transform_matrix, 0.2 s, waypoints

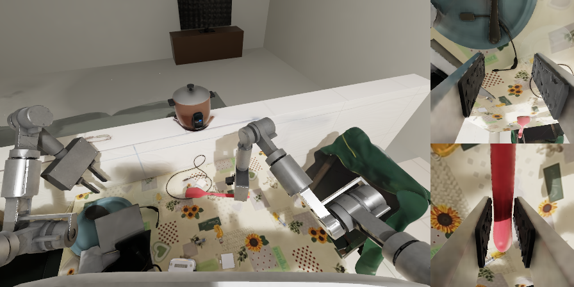R 523 -82 136, 1 1 -100, 100 -8 1, 18. L 518 449 211, -2 -33 -94, 99 -14 3, 43. Base. Camera 60 2 850, 73 1 -68, 0 -100 -1
right matrix: 0.083 0.997 0.008 0.523 0.997 -0.083 0.007 -0.082 0.008 0.007 -1.000 0.136; gripper: 0.018
left matrix: 0.145 0.989 -0.016 0.518 0.933 -0.142 -0.330 0.449 -0.329 0.033 -0.944 0.211; gripper: 0.043
base: 0.000 0.000 0.000

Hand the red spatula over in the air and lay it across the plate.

right matrix: 0.083 0.997 0.010 0.523 0.997 -0.083 0.007 -0.082 0.008 0.010 -1.000 0.136; gripper: 0.000
left matrix: 0.117 0.992 -0.040 0.540 0.939 -0.124 -0.321 0.373 -0.324 0.000 -0.946 0.199
